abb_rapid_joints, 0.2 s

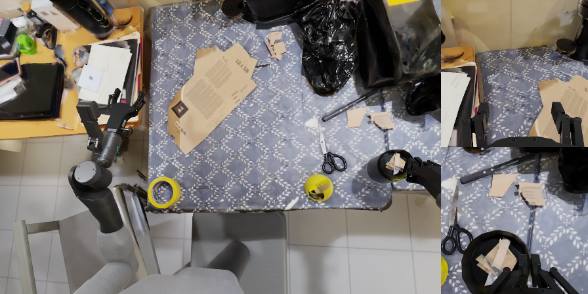R joints -33 60 50 -100 32 59 45, 385 -536 173, 63 11 -77, 16 -99 -1, 5. L joints -10 9 -3 -117 -8 51 -10, 569 231 244, 95 -15 -26, -15 -99 1, 72. Camera 288 -198 956, 16 20 -97, 3 -98 -20
T_ROB_R: MoveAbsJ [-33.2,60.3,49.8,-99.5,32.5,58.7,45.4], vmax, fine, tool0;
T_ROB_R: g_MoveTo 5.1;
T_ROB_L: MoveAbsJ [-10.4,8.7,-3.0,-116.8,-7.8,51.4,-9.9], vmax, fine, tool0;
T_ROB_L: g_MoveTo 72.4;

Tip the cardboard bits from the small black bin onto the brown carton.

T_ROB_R: MoveAbsJ [-33.0,60.3,49.8,-99.9,32.6,58.7,45.1], vmax, fine, tool0;
T_ROB_R: g_MoveTo 0.0;
